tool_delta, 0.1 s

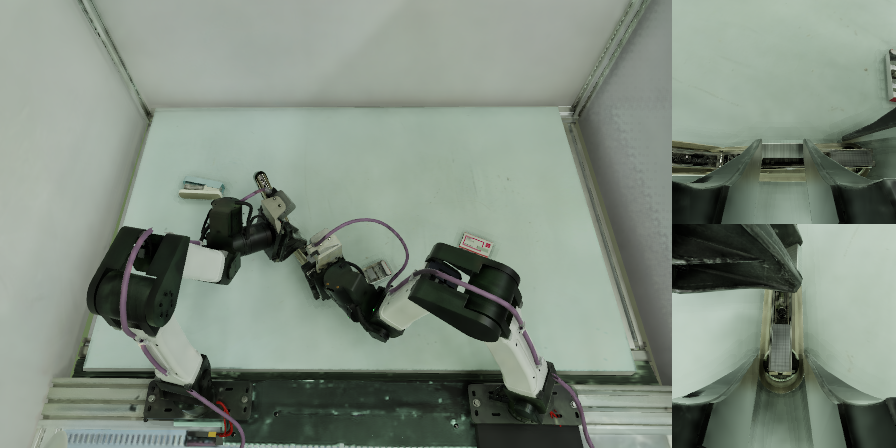R -71 954 462, -54 36 76, 81 -1 58, 38. L -110 917 525, 78 37 50, 56 -6 -83, 33. Camera 973, -2 86 52, 100 3 0

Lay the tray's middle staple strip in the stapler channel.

R500500500500500500494 L486508496500497497493
